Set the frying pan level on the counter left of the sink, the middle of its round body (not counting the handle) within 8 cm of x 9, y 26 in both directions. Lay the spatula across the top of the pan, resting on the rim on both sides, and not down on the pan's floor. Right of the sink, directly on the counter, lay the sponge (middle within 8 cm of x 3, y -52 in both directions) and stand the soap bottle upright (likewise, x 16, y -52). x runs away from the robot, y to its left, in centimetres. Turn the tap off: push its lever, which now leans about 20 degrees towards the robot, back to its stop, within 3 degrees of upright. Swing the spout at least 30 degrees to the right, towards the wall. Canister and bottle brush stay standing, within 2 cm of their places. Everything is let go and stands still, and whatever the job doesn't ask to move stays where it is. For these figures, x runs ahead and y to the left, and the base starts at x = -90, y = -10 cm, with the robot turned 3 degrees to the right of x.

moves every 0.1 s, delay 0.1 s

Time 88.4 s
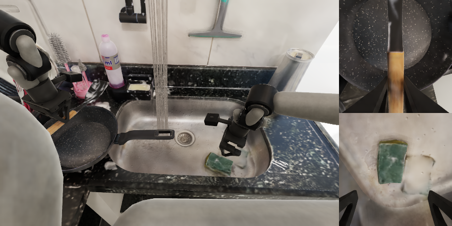C546 R552641334493600506545497589090e603546283 L419597331502600502593499462019e412517259

R493542497
R494521500
R497506500
hold
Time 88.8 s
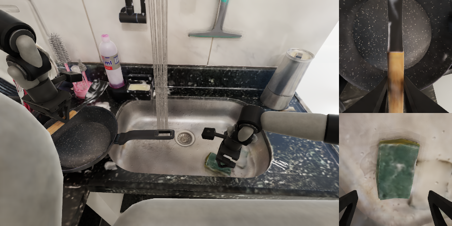C546 R551651332493600504544499590090e600554284 L419597331502600502593499462019e412517259

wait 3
R501506501500504500500 L499510500
R502513502500507500500 L499521501
R501524500498508500500 L499534501
R500530496497507500500 L500545499
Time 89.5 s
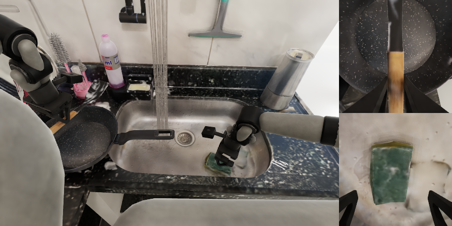C546 R552656335493600507550497587090e599558284 L418602333501600504593501462019e412519260

R498531496498504501500 L502541498
R496530497 L502532499
R496527499 L501522500
R495523499 L501517501
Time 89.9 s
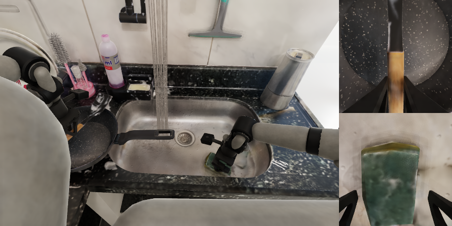C546 R552667334494600507553498585090e596565284 L418615332502600503593499463019e411524263

R496513499499500501460 L501511500500500499532
R497504498499500501460 L501506499500500500532
R498500499499500501473 L500502499500500500526
R499501499499500501493 L500502499500500500507
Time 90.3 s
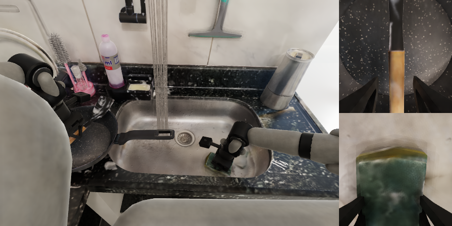C546 R551670335493600507553498585055e595568285 L418617333502600504593500463048e411526264

R498501499499500501495 L501502498
R499500499499500500494 L501502498
R499500499499500500494
R499501499499500500504 L500486500
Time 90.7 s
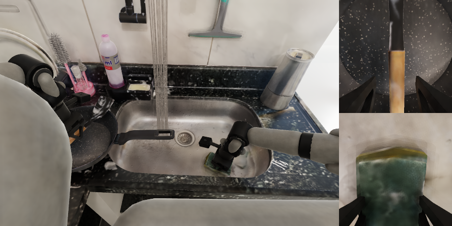C546 R550670335493600506553498585055e595567285 L418618333502600504593500462049e411525264

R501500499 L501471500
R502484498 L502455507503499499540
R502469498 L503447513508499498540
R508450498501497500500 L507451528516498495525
